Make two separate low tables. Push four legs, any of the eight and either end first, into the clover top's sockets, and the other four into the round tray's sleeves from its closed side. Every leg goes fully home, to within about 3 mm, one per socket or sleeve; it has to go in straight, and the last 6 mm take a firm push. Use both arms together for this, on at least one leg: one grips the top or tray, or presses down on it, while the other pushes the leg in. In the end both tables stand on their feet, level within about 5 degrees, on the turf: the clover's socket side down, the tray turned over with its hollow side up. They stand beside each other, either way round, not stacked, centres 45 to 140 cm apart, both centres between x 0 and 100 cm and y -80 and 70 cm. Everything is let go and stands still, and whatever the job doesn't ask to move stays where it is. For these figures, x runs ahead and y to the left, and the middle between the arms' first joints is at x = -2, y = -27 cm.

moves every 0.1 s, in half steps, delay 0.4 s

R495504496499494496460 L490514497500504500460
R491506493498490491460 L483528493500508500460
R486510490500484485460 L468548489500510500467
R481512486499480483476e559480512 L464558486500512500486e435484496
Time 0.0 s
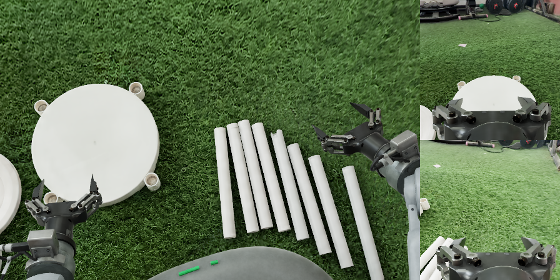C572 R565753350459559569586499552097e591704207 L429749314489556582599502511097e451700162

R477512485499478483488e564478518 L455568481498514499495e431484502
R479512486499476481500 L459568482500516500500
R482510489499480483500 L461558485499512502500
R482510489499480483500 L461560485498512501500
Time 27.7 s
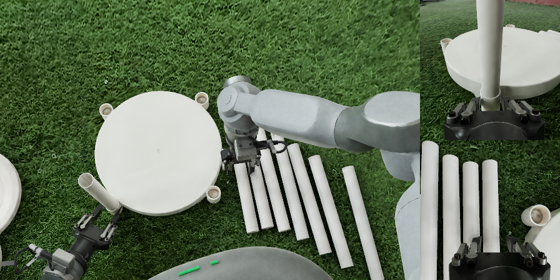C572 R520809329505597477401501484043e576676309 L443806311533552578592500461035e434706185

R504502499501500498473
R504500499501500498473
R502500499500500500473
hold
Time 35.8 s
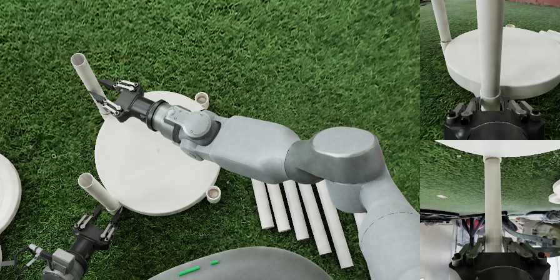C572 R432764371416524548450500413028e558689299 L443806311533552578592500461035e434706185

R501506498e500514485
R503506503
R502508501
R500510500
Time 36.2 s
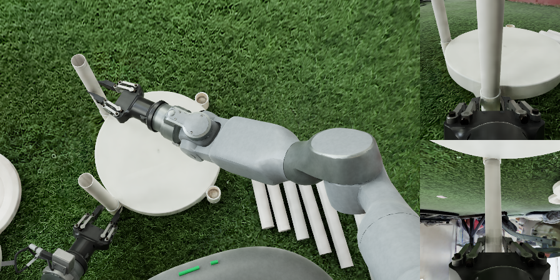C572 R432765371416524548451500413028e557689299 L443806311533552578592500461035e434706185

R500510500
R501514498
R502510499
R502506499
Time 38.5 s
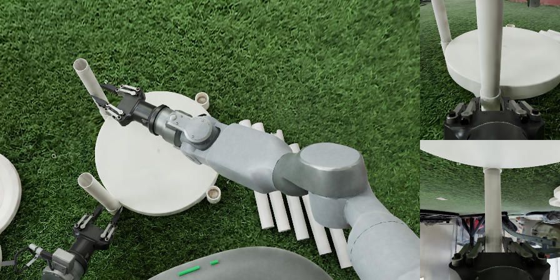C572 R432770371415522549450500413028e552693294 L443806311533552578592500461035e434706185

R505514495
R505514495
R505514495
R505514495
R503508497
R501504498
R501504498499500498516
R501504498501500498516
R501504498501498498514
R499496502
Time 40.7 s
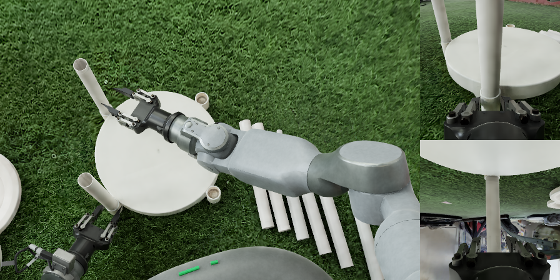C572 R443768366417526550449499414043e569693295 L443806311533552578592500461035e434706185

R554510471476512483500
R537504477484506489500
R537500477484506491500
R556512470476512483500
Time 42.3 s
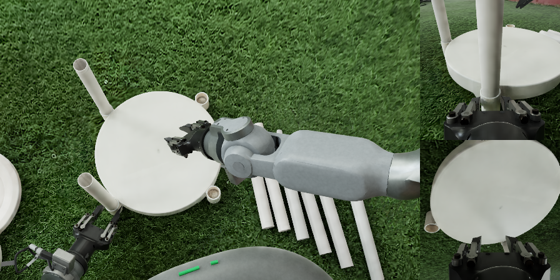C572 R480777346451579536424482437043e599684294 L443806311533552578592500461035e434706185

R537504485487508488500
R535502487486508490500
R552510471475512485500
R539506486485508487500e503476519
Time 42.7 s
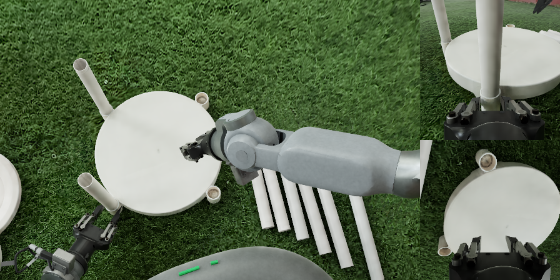C572 R490780340462589525418481445043e601683293 L443806311533552578592500461035e434706185

R541506488485508487500e501472527
R560514471476510481500
R547514480483508487500
R540510484485508487500
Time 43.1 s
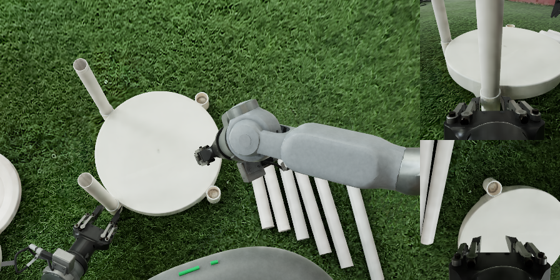C572 R499782335472595515413482454043e601682294 L443806311533552578592500461035e434706185

R555512474476512483500e495474526
R537506487485508487500e494468529
R547512486485506486500
R560518465476510481500
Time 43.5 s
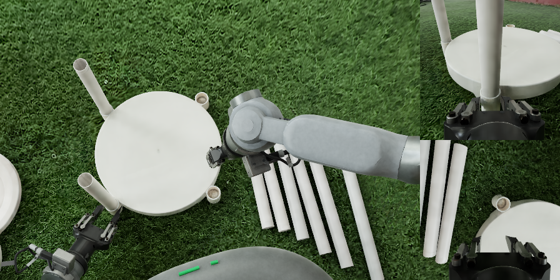C572 R508784330483598503409485462043e601678297 L443806311533552578592500461035e434706185

R542512483485508487500
R538510484483508487500e488478522
R547510472478510483500e484474527
R546512486485506486500
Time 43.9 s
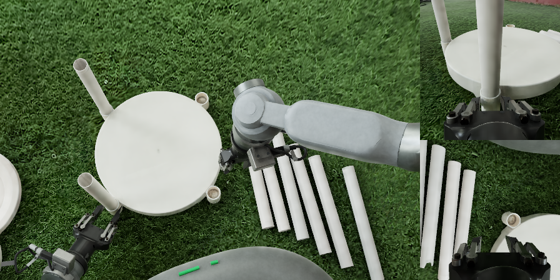C572 R518785325493599489405490470043e600674301 L443806311533552578592500461035e434706185

R533520484488504490500
R529520485488506490500
R527520485488506490500e481492515
R520516487491502493500e483486518
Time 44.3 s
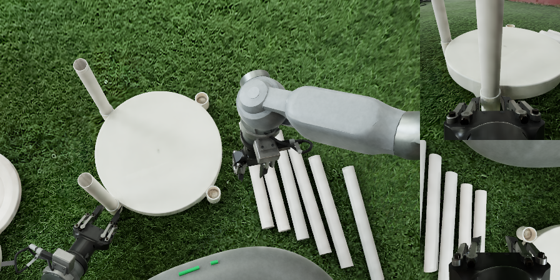C572 R526787321501597476403496478043e598672304 L443806311533552578592500461035e434706185

R513518497
R505520497
R501518496
R502518494
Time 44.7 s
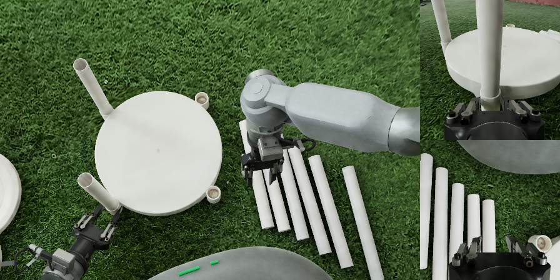C572 R531790318506595468402500482043e596671306 L443806311533552578592500461035e434706185

R502518494e484490512
R501518496e483486516
R504512499
R503508497
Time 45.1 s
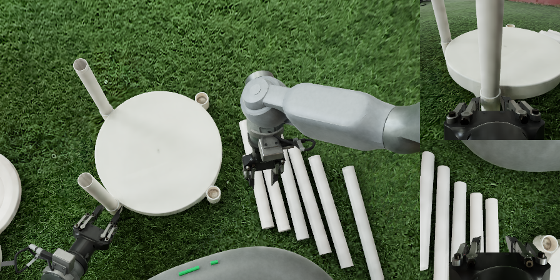C572 R532793318507594468402501482043e594671307 L443806311533552578592500461035e434706185

hold
hold
hold
R499522498
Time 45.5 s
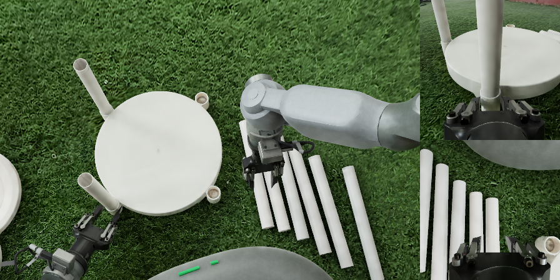C572 R533796318507594467402501481043e591670309 L443806311533552578592500461035e434706185

R496538499
R499530496
R499524498
R500526500e475498509
R501520496e475490514
R506514502
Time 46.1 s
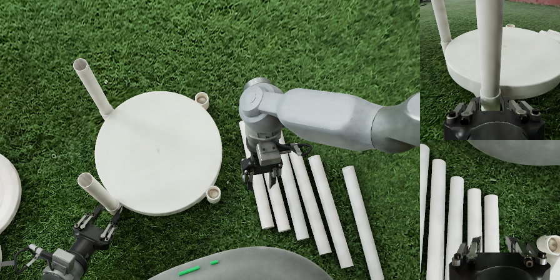C572 R532800318507594467402501481043e589672308 L443806311533552578592500461035e434706185

R502516499
R501518498
R501518496
R501512498e478494511
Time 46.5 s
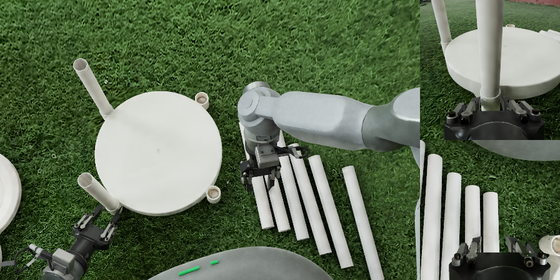C572 R532805318507594467402501481043e585672309 L443806311533552578592500461035e434706185

R501512498e478490512
R506514502
R504514499
R502508499498500499460
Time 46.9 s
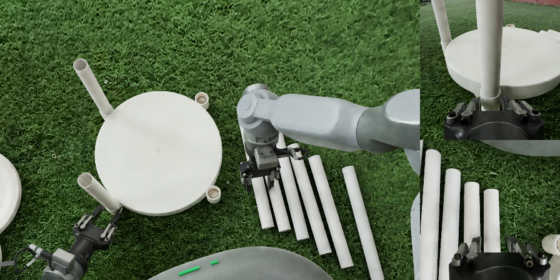C572 R532808318507594467402500482043e583673309 L443806311533552578592500461035e434706185

R501502496498500499460
R501500498500500500469
R501500496500500500473
R501500498500500500473
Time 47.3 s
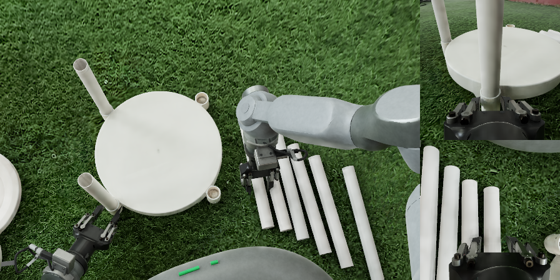C572 R532810318507594467402501481037e581672311 L443806311533552578592500461035e434706185

R502502499500500500473e495496505
hold
hold
hold
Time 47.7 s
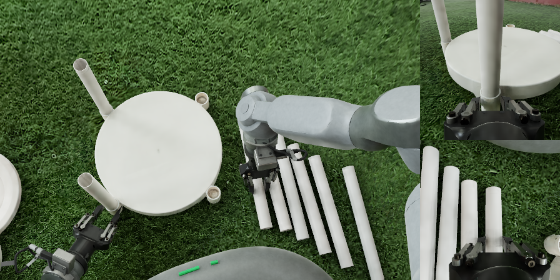C572 R532810318507594467402501481028e580672311 L443806311533552578592500461035e434706185

hold
R500480500
R500460500
R495432503501500502490
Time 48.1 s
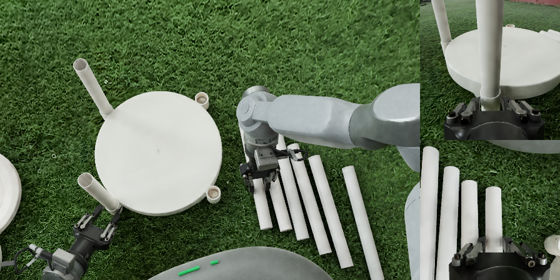C572 R532810317507594467402500481028e580671311 L443806311533552578592500461035e434706185

R493418502505498505490
R481436503515490514490
R475458499521486522490e556452501
R474468489522484525490e553460496
R482472491523482521490
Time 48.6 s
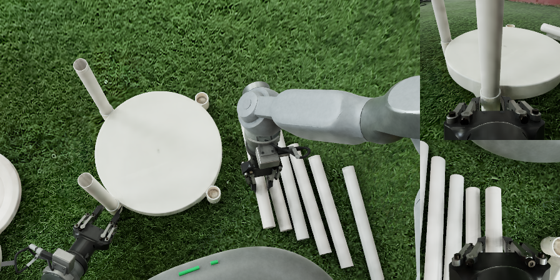C572 R532801317508595468402501481028e585666313 L443806311533552578592500461035e434706185

R481476486521482520490
R477474492523484523490
R479474492523484523490
R482474491523484523490
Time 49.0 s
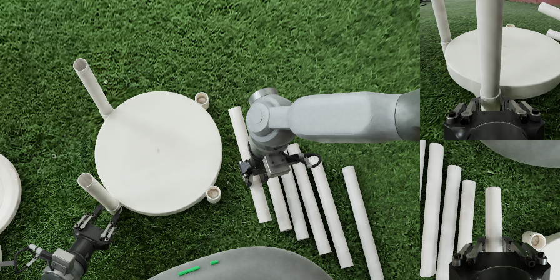C572 R527793319496599485405492470028e596658313 L443806311533552578592500461035e434706185

R480476488521484522490
R483478487521484520490
R482478489523484521490
R481478486521484522490
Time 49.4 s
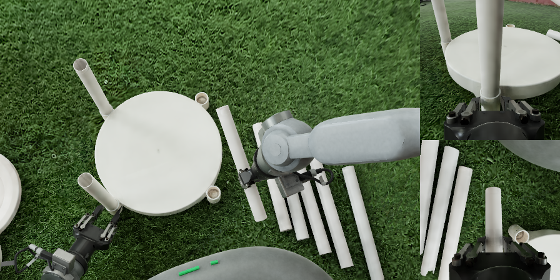C572 R522788319481598502412484455028e605655309 L443806311533552578592500461035e434706185

R482480489521484522490
R483480493523484521490e530506473
R484480489521484520490e528508473
R481478493521484520490
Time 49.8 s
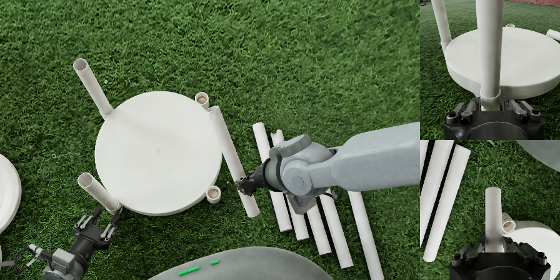C572 R517783319464592517421480441028e612653305 L443806311533552578592500461035e434706185

R482478499523484521490
R485482494523484521490
R487484494523486521490
R487484496521484520490
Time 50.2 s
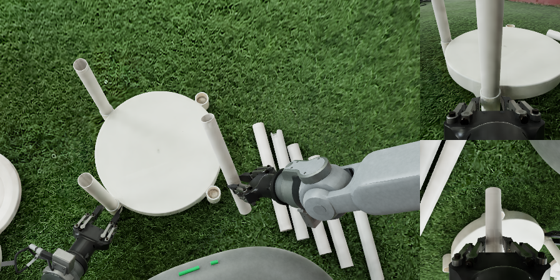C572 R513779318447581527433480428028e618654300 L443806311533552578592500461035e434706185

R487484496522484519490
R485484500524484519490
R483484495524484519490
R482484497524484519490e502534478
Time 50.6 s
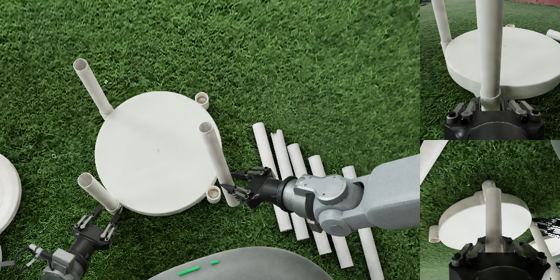C572 R507773318431565533446484418028e620656298 L443806311533552578592500461035e434706185

R484488500522486519490e506538472
R487486511520490518490
R490504512514494510490
R493522504505496504490
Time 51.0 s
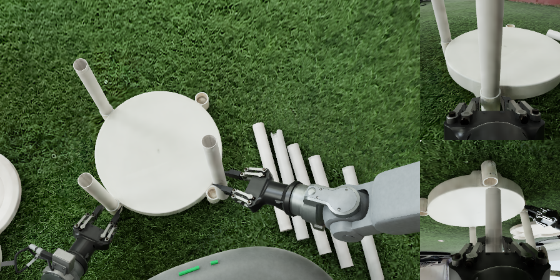C572 R503769317419547533458493409028e619660296 L443806311533552578592500461035e434706185

R495524503e501532475
R495514503e511526470
R501506513
R500506515
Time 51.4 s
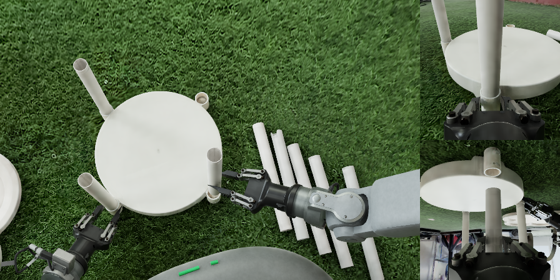C572 R501768317412535532465500406028e619666293 L443806311533552578592500461035e434706185

R499512504
R496514501e503522476
R498514501e506526471
R499506510
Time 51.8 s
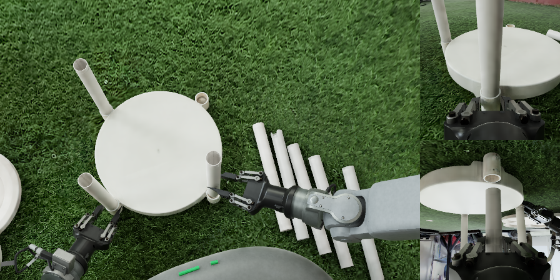C572 R501772317412535532466500406028e619671289 L443806311533552578592500461035e434706185

R499498512
R497498503
hold
hold
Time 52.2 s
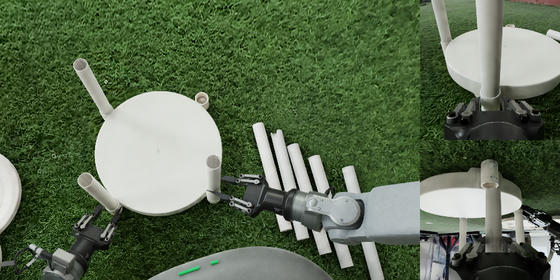C572 R501775316412535532466500406028e619674286 L443806311533552578592500461035e434706185

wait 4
R499502502502500501490
R500506500502500499490
R501508498
R499510496e505516476
R501510498e508518473
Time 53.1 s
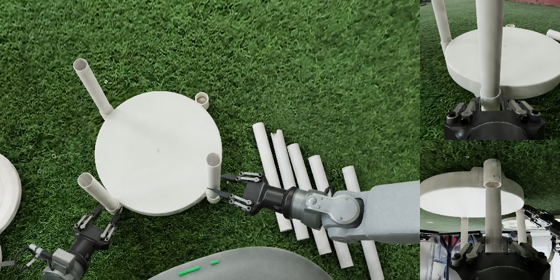C572 R501775317412535532466500406028e619674285 L443806311533552578592500461035e434706185

R501504504
R500500506
hold
R501504498
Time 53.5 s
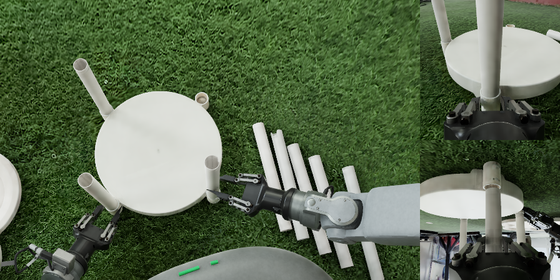C572 R501776316412535532466501406028e619676284 L443806311533552578592500461035e434706185

hold
hold
hold
hold
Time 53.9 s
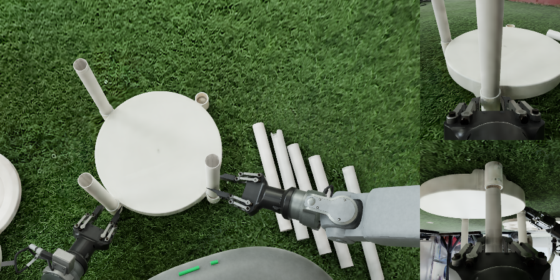C572 R501777317412535532466501406028e620677282 L443806311533552578592500461035e434706185

R501500498
R501502498
R501504498
Re505510481
R501504498e507512475
R503502505
R504506507
R501508502
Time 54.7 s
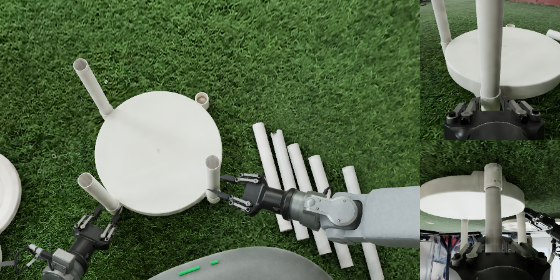C572 R501777317412535532466501406028e619677282 L443806311533552578592500461035e434706185

R500508500e501514482
R500508500e502516478
R499510502
R500512500
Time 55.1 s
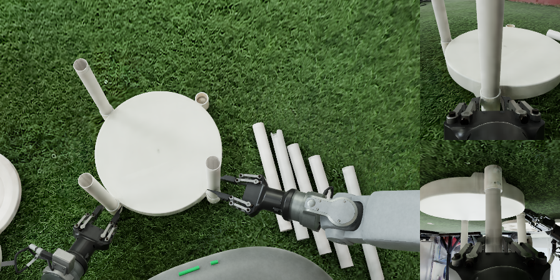C572 R501778317412535532466501406028e620679279 L443806311533552578592500461035e434706185

R500508500
Re501506490
Re503504490
hold
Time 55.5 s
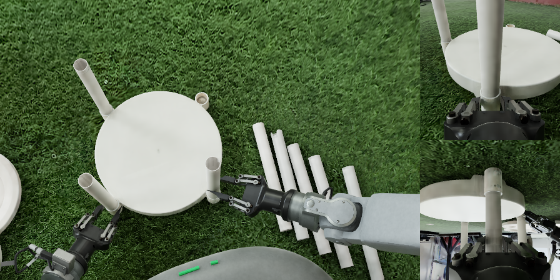C572 R501780317412535532466501406028e620681276 L443806311533552578592500461035e434706185

hold
hold
R502506499
R503512497
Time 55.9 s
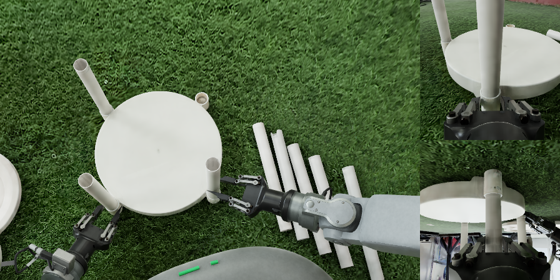C572 R501781317412535532466501406028e620682275 L443806311533552578592500461035e434706185

R504514495
R504516495e498514479
R505518495e499516475
R505520495
R505514495
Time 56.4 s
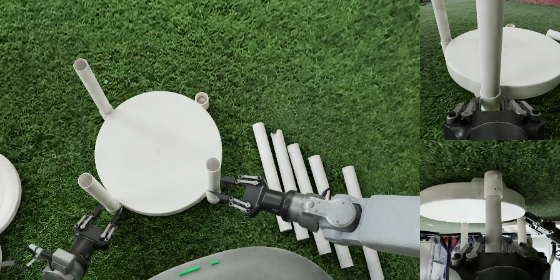C572 R501781317412534533466501406028e619683274 L443806311533552578592500461035e434706185

R505512495
R505512495
R505512495
R505512495
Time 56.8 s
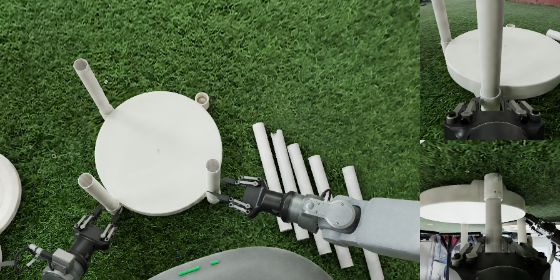C572 R501783317412534533466501406028e619685272 L443806311533552578592500461035e434706185

R505512495
R505512495
R505512495
R505512495
R505512495
R505512495
R505512495
R505512495
R503506497
R501500498
R501500498501500498516
R501500498501500498516
R501500498500500500514
hold
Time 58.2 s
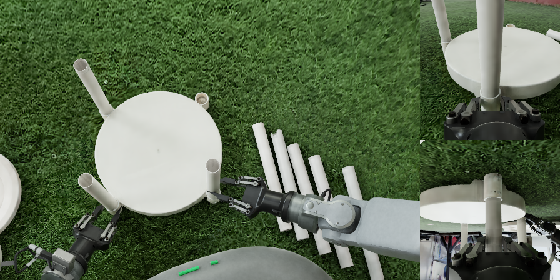C572 R501783317412534533466501406028e619685272 L443806311533552578592500461035e434706185

hold
hold
hold
R519494493
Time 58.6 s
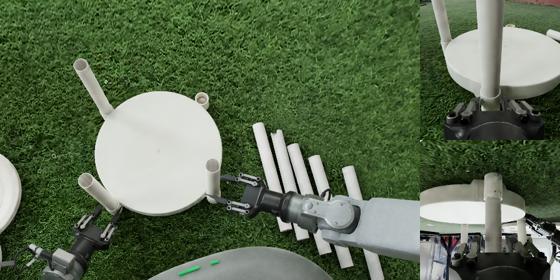C572 R501782317412535533466502406043e619685272 L443806311533552578592500461035e434706185

R537486487
R557482483497502495500e546468469
R566480479493504494500e551460465
R543480493
R527492508491508489500
R519502505480514482500
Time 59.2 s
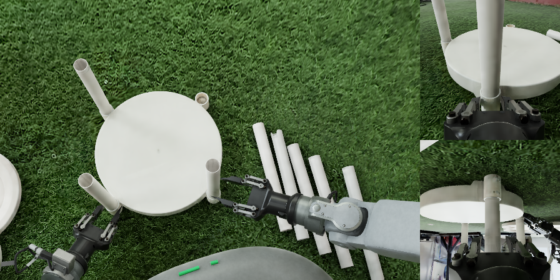C572 R505781315412535532466501406043e622682270 L443806311533552578592500461035e434706185

R519498505476516481500
R518496509476516481500
R518494509479516480500e518476497
R518496509479516480500e514482496
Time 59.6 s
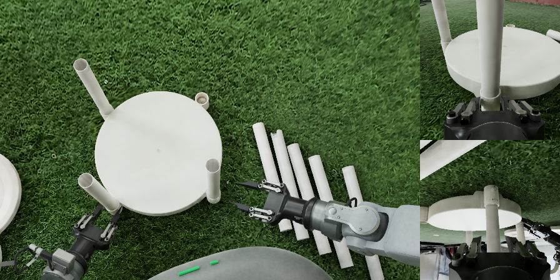C572 R514781312417544534461496408043e629676267 L443806311533552578592500461035e434706185

R516496509478518481500
R518496509478518481500
R516496509476516481500
R516496511477516479500
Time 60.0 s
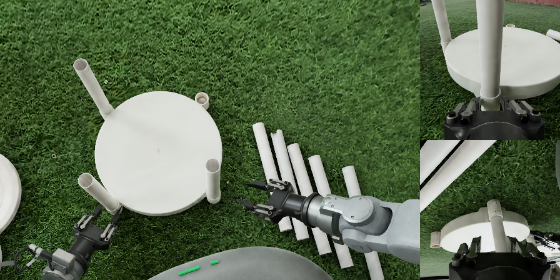C572 R519782313430563533448487415043e633671267 L443806311533552578592500461035e434706185

R515496513479516480500
R512496510478516481500
R512498510478516481500
R511498511478516481500
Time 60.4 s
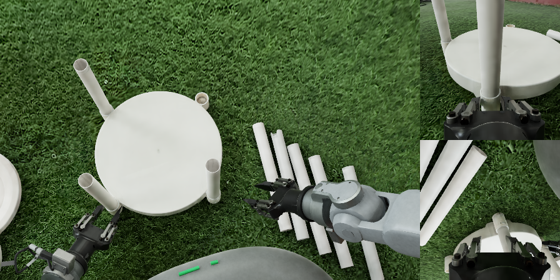C572 R524784313446579528435482426043e634669268 L443806311533552578592500461035e434706185

R511498511478518481500
R513500514478518481500
R513502514478516481500
R513502514479516480500e464510548
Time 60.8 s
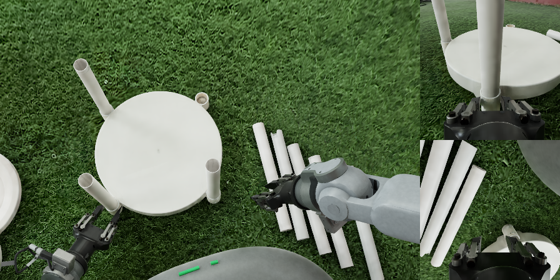C572 R529785313462591518424481438043e631671271 L443806311533552578592500461035e434706185

R513502512477518479500e461502558
R519508505475516478500
R522510504477514479500
R519508507477516479500
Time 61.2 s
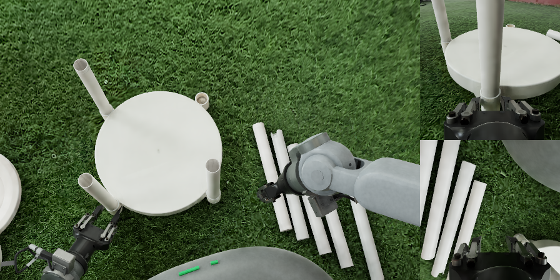C572 R533786314478597505414483452043e626675275 L443806311533552578592500461035e434706185

R516506511477516479500e452492559
R516506509477516479500e450482567
R523518506481514478500
R520528503484510483500
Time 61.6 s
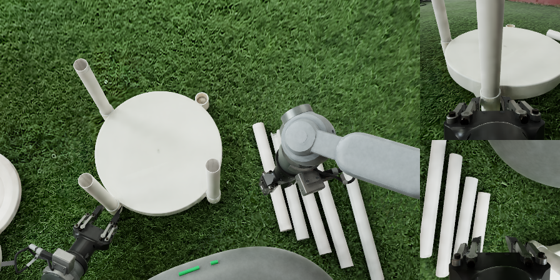C572 R538787314493599489407490466043e618677284 L443806311533552578592500461035e434706185

R508522502490506491500
R503516505e482482528
R500516500e488476530
R508518500
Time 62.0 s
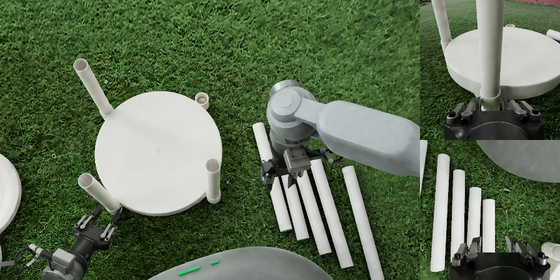C572 R542789315505596473403499478043e609676294 L443806311533552578592500461035e434706185

R507518498
R500514500
R501516498e486486519
R501512498e487480523
